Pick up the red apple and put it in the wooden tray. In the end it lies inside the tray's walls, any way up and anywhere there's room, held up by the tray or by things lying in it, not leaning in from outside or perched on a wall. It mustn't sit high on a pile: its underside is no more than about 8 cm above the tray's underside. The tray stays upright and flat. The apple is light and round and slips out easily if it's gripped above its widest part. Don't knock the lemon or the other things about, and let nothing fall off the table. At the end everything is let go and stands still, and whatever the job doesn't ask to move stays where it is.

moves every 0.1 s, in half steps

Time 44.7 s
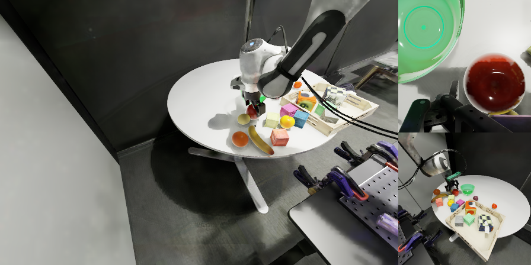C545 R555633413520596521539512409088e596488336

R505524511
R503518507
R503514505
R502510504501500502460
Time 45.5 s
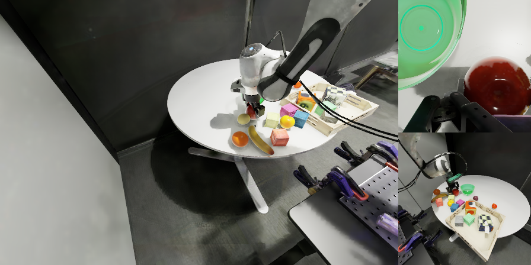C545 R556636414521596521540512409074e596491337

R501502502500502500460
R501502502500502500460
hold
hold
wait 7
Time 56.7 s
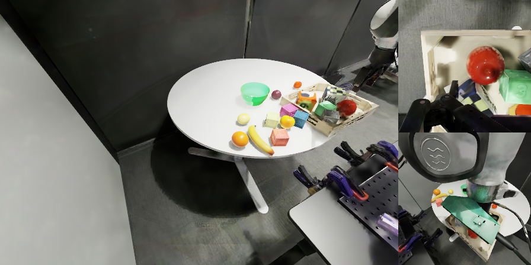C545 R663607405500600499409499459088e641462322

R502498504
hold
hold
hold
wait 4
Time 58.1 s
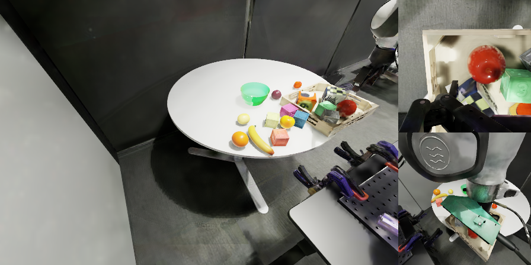C545 R663607405500600499409500459088e641462322

done
